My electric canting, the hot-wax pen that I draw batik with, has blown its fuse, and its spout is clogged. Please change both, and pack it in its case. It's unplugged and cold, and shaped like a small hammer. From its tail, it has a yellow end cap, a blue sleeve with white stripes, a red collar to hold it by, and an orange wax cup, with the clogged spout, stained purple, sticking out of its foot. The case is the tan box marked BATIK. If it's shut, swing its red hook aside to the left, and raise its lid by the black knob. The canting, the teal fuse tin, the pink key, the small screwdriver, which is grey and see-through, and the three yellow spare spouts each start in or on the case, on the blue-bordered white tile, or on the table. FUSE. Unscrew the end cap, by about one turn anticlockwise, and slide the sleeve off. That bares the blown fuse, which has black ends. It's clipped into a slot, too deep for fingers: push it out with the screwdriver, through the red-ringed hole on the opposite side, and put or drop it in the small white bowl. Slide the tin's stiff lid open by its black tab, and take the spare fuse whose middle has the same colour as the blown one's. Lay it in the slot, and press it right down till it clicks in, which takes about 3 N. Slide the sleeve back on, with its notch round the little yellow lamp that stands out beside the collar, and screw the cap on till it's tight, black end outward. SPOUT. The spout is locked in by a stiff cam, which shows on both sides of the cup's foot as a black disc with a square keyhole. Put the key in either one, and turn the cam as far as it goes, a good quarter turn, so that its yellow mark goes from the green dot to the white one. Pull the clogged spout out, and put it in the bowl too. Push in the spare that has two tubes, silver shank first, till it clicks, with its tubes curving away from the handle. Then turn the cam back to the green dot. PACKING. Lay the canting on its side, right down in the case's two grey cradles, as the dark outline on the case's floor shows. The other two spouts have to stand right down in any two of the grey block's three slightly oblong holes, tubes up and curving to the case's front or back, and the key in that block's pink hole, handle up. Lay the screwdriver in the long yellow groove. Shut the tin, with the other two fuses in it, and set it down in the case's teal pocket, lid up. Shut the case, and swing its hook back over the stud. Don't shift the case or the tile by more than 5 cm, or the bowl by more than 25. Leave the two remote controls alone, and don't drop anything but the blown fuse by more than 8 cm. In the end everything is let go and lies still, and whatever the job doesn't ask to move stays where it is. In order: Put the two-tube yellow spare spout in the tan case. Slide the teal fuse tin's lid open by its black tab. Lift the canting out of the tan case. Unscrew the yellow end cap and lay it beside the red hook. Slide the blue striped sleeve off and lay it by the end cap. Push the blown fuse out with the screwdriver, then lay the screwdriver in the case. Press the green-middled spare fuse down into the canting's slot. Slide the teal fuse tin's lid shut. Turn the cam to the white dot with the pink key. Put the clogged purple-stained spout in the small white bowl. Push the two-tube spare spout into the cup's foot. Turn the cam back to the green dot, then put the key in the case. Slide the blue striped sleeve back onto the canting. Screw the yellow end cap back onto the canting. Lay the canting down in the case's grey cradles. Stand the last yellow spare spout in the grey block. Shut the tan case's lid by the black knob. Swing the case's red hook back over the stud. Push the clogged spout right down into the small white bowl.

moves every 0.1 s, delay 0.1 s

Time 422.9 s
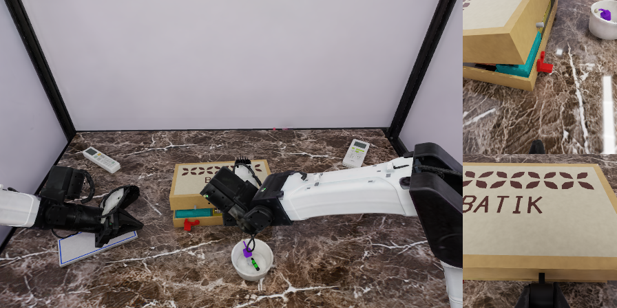C541 R506646374494567574600500508018 L445654366578557526532500405000

R500532493497500499500
R501529494
R500525495
R500522496
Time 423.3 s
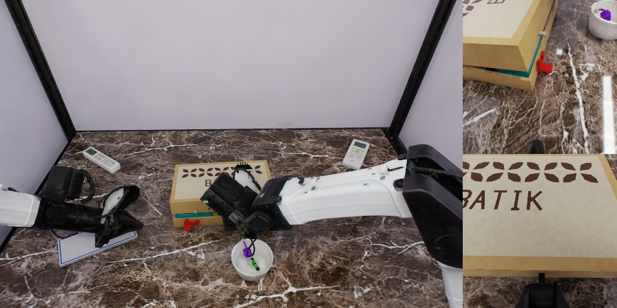C541 R506649373494568573600500508018 L445654366578557526532500405000

R501521496
R501521496
R500521496
R500519496
